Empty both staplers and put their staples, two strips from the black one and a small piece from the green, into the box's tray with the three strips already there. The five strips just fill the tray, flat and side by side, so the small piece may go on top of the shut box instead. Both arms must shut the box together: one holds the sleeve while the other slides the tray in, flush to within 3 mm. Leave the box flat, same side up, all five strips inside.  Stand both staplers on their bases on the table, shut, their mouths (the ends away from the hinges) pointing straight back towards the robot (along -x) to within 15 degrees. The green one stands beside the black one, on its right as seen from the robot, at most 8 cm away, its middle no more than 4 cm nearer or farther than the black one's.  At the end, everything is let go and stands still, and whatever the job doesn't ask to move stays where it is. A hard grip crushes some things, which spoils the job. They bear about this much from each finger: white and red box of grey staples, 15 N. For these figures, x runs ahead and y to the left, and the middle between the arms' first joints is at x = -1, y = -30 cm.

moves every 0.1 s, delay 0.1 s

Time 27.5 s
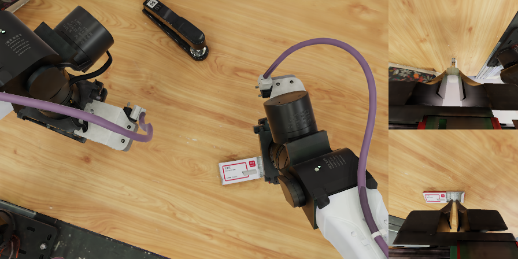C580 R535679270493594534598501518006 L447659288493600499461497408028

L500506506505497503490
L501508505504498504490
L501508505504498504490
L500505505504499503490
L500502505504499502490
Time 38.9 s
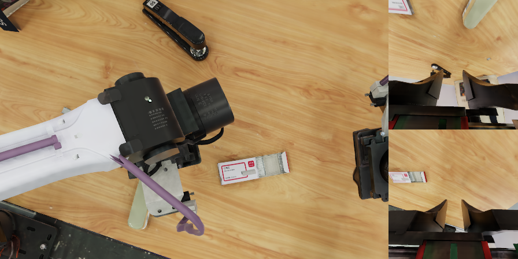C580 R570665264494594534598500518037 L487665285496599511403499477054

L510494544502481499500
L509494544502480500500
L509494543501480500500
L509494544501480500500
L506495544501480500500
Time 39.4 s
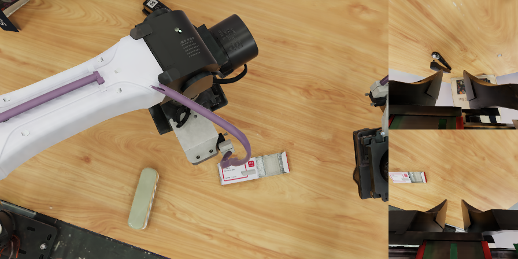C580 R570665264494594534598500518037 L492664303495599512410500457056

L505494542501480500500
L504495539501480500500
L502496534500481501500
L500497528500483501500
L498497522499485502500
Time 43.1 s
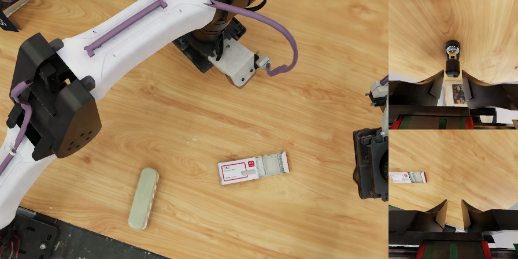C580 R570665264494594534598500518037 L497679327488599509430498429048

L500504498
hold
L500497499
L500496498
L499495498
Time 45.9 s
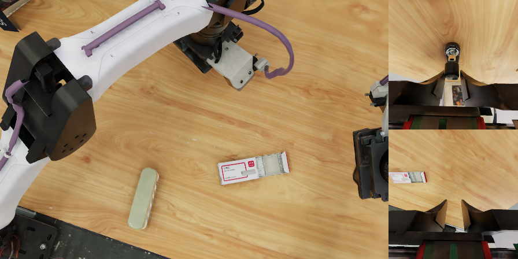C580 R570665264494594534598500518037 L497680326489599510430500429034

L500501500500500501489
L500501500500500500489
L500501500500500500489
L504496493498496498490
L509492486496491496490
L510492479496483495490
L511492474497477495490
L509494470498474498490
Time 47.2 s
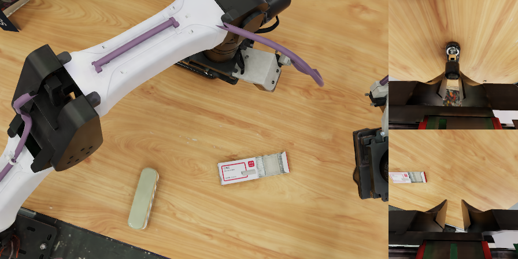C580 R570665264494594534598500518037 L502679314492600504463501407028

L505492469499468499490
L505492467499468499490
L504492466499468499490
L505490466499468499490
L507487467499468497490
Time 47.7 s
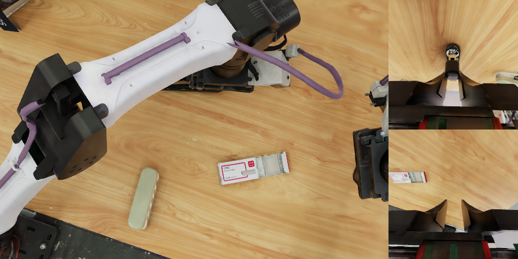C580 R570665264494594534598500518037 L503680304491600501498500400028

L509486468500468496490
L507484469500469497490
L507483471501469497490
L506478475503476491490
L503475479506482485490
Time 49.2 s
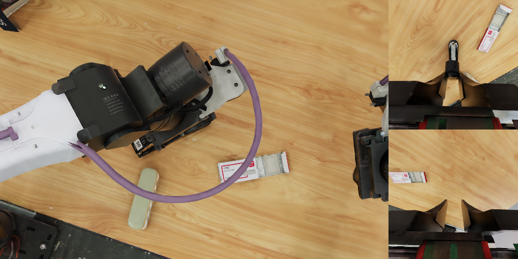C580 R570665264494594534598500518037 L493665283538590520543501410028

R460498515500495500500 L513468510515499473490
R469496516501497500500 L515472512512499478490
R472491521504499499500 L513472511512499478490
R471489524505500499500 L512470511512499477490
R463489527505498498500 L508470508513499475490
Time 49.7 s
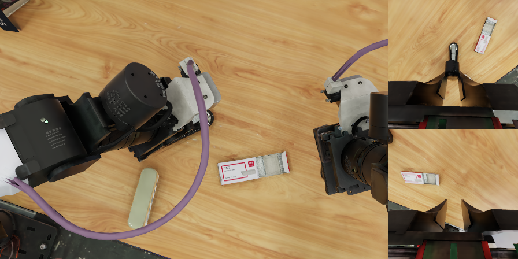C580 R557668266490595530596501526037 L491662281554579528543502410028

R471490523505499499500 L510469510512499478490
R472490523505500499495 L512467511512499477490
R472489523505500499495 L513467511513499477490
R463488527505498499500 L510469509513499475490
R469490522504498499500 L511468509512499478490
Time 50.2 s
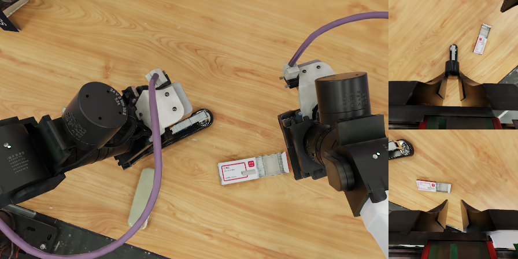C580 R544667272490595531595500532032 L488661279565569533544502410028

R470490520504499499500 L512466510512499478490
R471490520504500499500 L513466511512499478490
R463489523504498499500 L510468509513499477490
R470491518503498499500 L511468510511499480490
R470491516502498499500 L511465510512499479490
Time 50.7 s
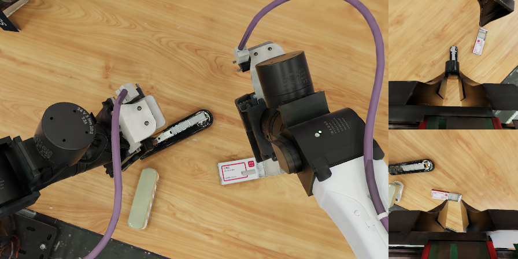C580 R529666279488594532593498538032 L485661278573558537544502410028

R471491516501499499500 L511466510512499478490
R463490520502498499500 L508468508513499477490
R471491515 L509467509511499479490
R472492513501498498494 L509469509510499481490
R472491514501498498494 L508471508510499482490
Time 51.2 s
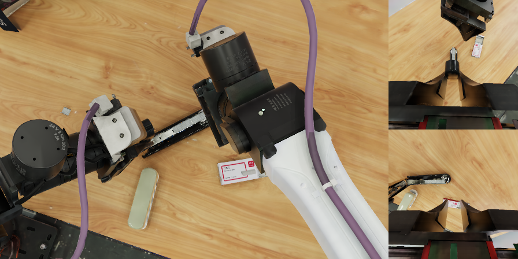C580 R516666284487594532590498543031 L483660277579546541545502411028

R466490518502498498500 L507473507510499482490
R471493513501498498500 L507474507509500484490
R480500508501499498500 L506476507509500484490
R488504507 L505479506509499484490
R490506508501500498500 L504480505509499484490
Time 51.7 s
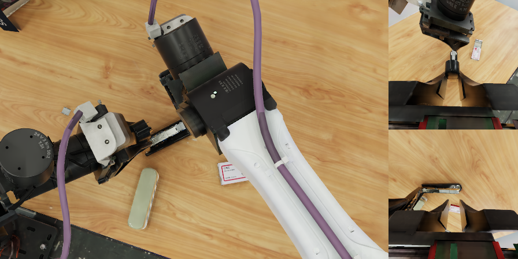C580 R504667289486594532588497547027 L483659277583536543545502411028

R492501509 L502484504509499484490
R494496508 L501487504508499485490
R498492507503501500500 L502487504507499487490
R499490507503501500500 L502491504505499491490
R499490507503501500500 L503494504503499494490
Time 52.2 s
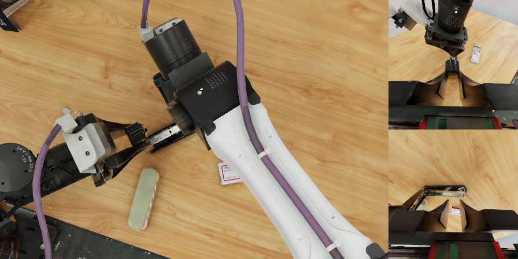C580 R502670289488595530588497548027 L482659277587523545545503411028

R499490507503501500500 L503496504503499495490
R500492505 L503497504503499495490
R501496502 L503500504502499496490
L502501504502499497490
L501501503
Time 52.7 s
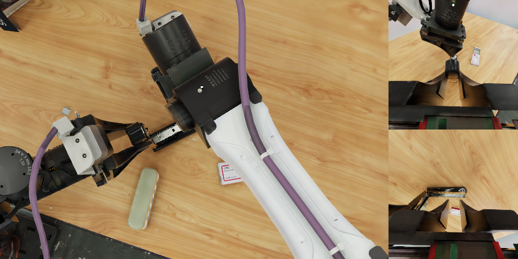C580 R502667291487594533588495547027 L483659277587518545545503411028

L500501502
L499501502
L499502502
L499502502
L500502502
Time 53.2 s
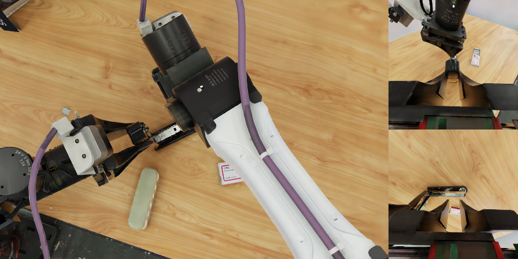C580 R502667291488594532588495547027 L483659277588517545546503411028

L500501502
L499501502
L499501501
L499502501
L499503501
L499502501
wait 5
R497508498500501501491
R494515496500501502491
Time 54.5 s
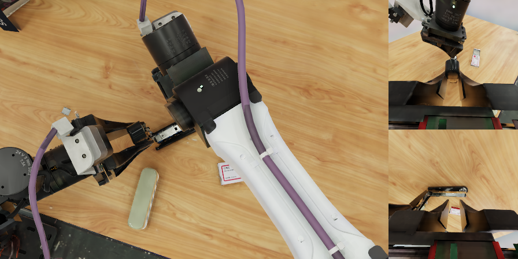C580 R502667291488594532588495547026 L483659277588516545546503411028

R494517495500501502493
R494521493499500502494
R494518494500500502495
R494516496
R496515497
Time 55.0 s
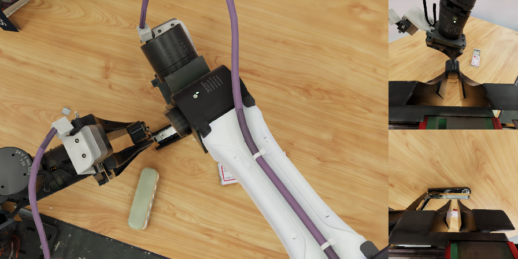C580 R501672290488594532589496546013 L483659277588516546546503411028

R496513498
R497512498
R498513497
R498515496
R499515496
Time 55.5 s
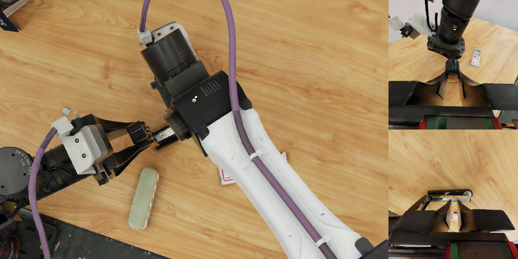C580 R500675290487593533589496545013 L483659277588516546546503411028

R499512496
R498510496
R499509496
R499509495
R499509495
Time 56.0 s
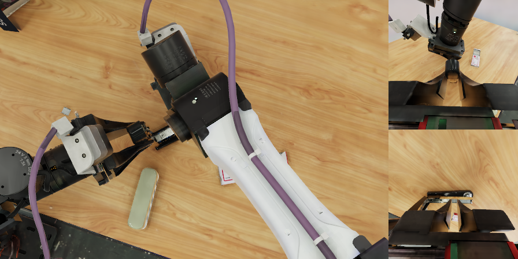C580 R500676290487593534589496545013 L483659277588516546546503411028

R499508495
R499505497
R499502499
hold
hold
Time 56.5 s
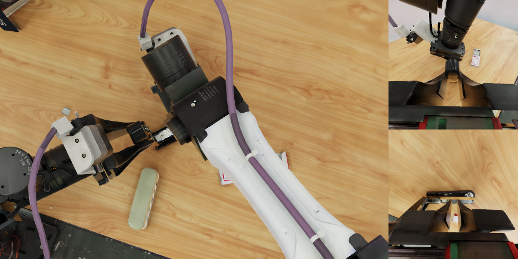C580 R500678290487593533589496546013 L483659277588516546546503411028

hold
hold
R500501499499500500530
R501501499499500500530
R501500499499500500521
hold
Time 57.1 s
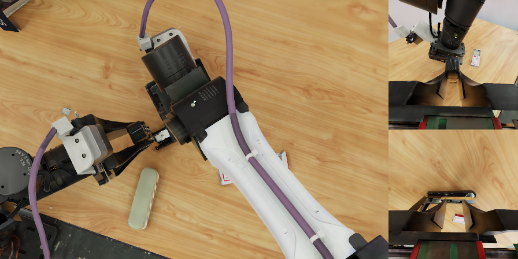C580 R499678289485593533589498546042 L483659277588516546546503411028

hold
hold
hold
R502500500500501499477
R502500500500501499477
R502500500500501499484
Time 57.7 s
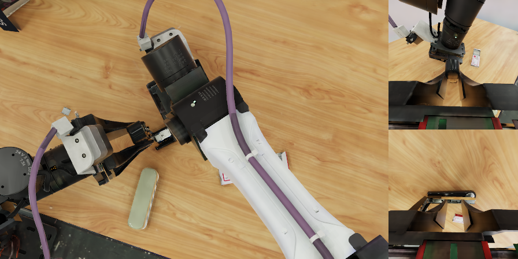C580 R499678289485593532589498546029 L483659277588516546546503411028

hold
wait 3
R502497500
R502494500
R501491500
R501487500
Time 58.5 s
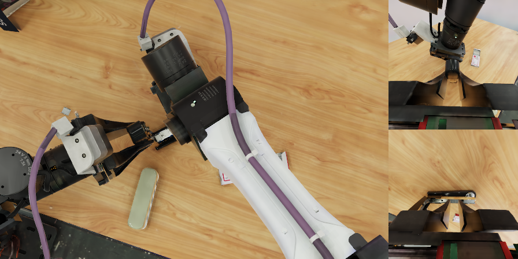C580 R500678289486594532589498546020 L483659277588516546546503411028

R500488501
R500490501
R500491502
R498491504
R498491504
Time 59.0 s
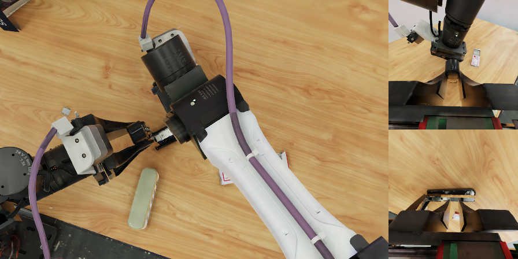C580 R500677288487594531589497545020 L483659277588516546546503411028

R498491504
R498493504
R498494504
R498495503
R498495503
R498495503
R498495503
R498496502
R498496502
R498497502
R499497502
R499497502
R499497501
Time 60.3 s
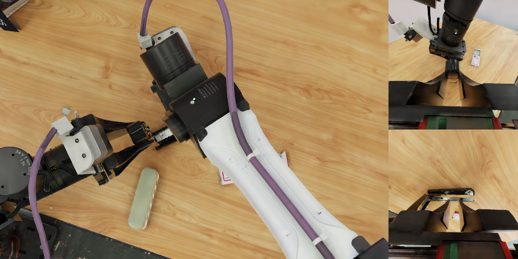C580 R500676289487594531589497545020 L483659277588516546546503411028

R499497501
R500497500
R500497500
R500498500
hold
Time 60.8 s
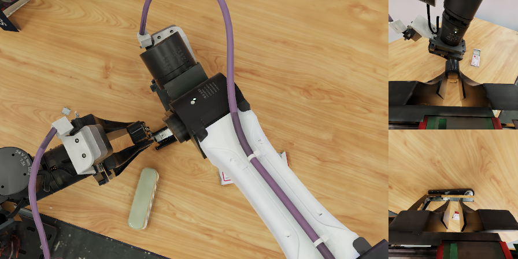C580 R500675289487594532589497545020 L483659277588516546546503411028

hold
hold
hold
R500501499499500500516
R500501499499500500516
R500501499499500500511
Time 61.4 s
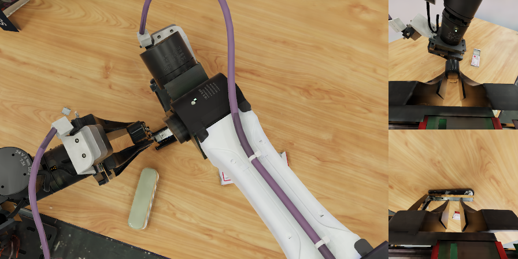C580 R500675289487594533589497545030 L483659277588516546546503411028

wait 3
R501503499
R501504499
R501505499
R502506500
R501508500
R501510499
R501512499
R501514499
R501516499
R502519497
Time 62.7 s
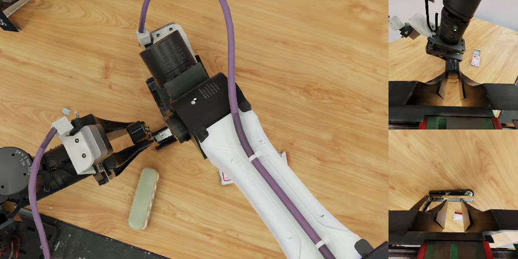C580 R499675290486593534589497545036 L483659277588516546546503411028

R503519496
R504519495497500498500
R504517495497500498500
R504517495497500498500
R504517495497500498500
R504517495497500498500
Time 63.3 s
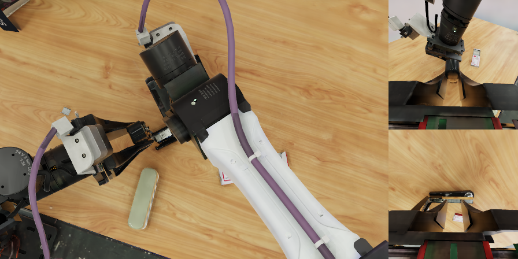C580 R499675290485593535589497545036 L483659277588516546546503411028

R504515496497500498500
R502511498
R501508499
R501507499
R501504499
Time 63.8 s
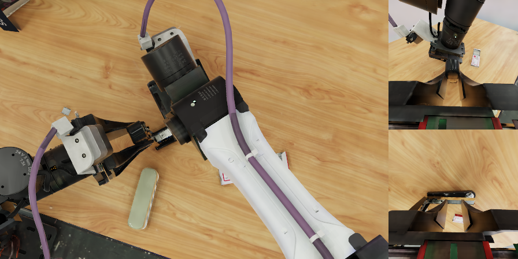C580 R500678289486593533589497545036 L483659277588516546546503411028

hold
hold
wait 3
R500501499500500500488
R500500500500500500488
R500501499500500500491
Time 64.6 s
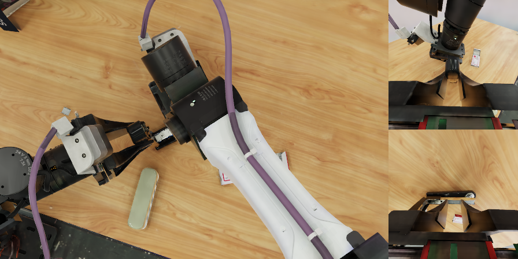C580 R500679289487594533589497545032 L483659277588516546546503411028

R500501499500500500492
R500500499500500500492
R500500500500500500492
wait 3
R499500500
R499500499
R499495499
R500490499
R500485500
R500480500
R500480499
R500483500
R500485500
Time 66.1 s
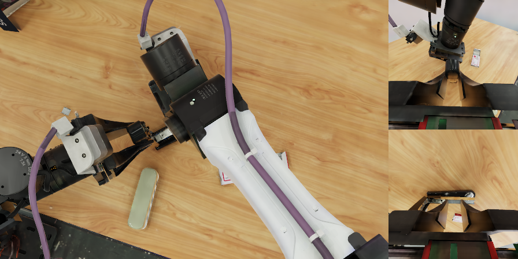C580 R500678289487594532589497545032 L483659277588516546546503411028

R500485500
R500485500
R500486500
R500487500
R500491500
R499493500
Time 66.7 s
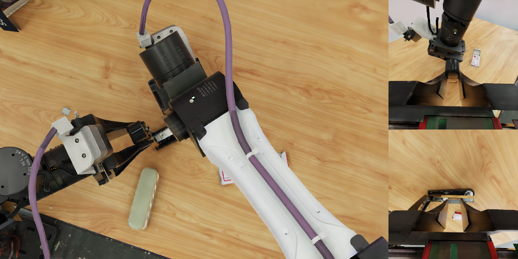C580 R500676289488594531589497545032 L483659277588516546546503411028

R499494502
R498494503
R498493503
R498494503
R498494503
R498495503
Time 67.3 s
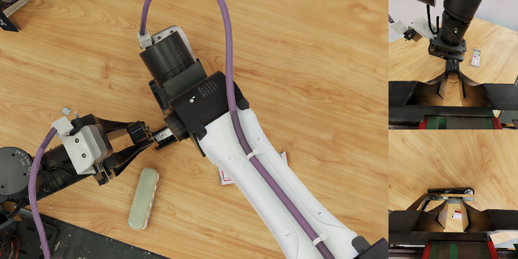C580 R500675289488594531589497545032 L483659277588516546546503411028

R498497502
R498500502
R498500502
R499500502
hold
hold
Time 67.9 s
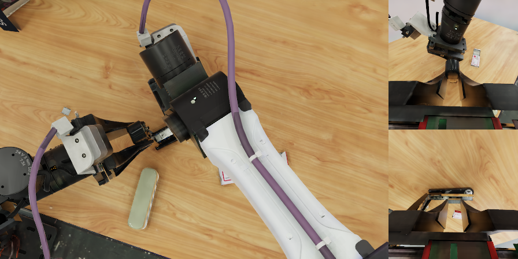C580 R500674289487594532589497545032 L483659277588516546546503411028

hold
hold
hold
R503490499500498500490
R507479497500497500490
R513480494500489499490
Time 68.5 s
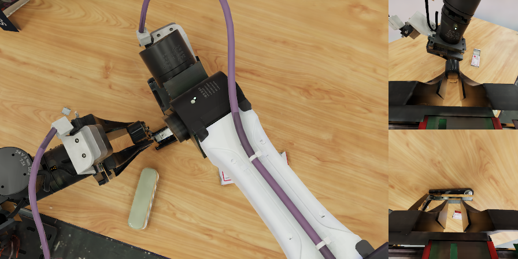C580 R500673289486593533589497545032 L483659277588516546546503411028

R517484488500481499490
R524495484499475498490
R529508480498472496490
R528516480498470496490
R525517482499469497490
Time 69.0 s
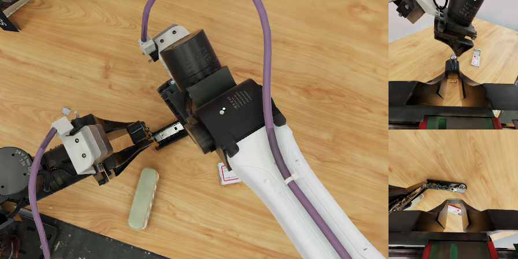C580 R506666287481592533578494562032 L483659277588516546546503411028

R523514483500468498490
R522511484500468499490
R522511484500468499490
R522512483500468499490
R522514481500468499490
